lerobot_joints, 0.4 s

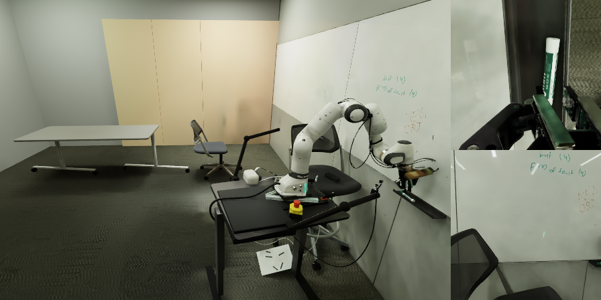R joints -36 31 12 -117 -9 166 -95, 618 -262 65, 30 -7 -95, -93 22 -31, 24. Camera -825 -1224 824, 23 91 -35, 97 -24 0
{"j1.pos": -35.6, "j2.pos": 30.7, "j3.pos": 11.6, "j4.pos": -116.7, "j5.pos": -8.7, "j6.pos": 165.7, "j7.pos": -95.3, "grip.pos": 28}

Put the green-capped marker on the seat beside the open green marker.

{"j1.pos": -32.3, "j2.pos": 34.7, "j3.pos": 8.4, "j4.pos": -113.8, "j5.pos": -8.6, "j6.pos": 166.9, "j7.pos": -92.6, "grip.pos": 28}
